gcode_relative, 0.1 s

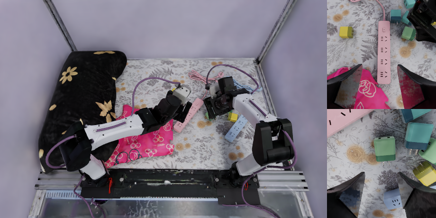R 308 -233 78, 34 21 -92, 45 -89 -3, 58. L 282 -56 186, 71 -52 -46, -60 -80 -1, 62. Camera -181 3 952, 51 2 -86, 1 -100 -2

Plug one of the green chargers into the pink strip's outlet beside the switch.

T1 G91 G1 X-0.1 Y-0.1 Z-2.2 A0.0 B0.1 C-0.1 S58.4
T2 G91 G1 X0.0 Y0.0 Z0.0 A0.0 B0.0 C0.0 S62.5
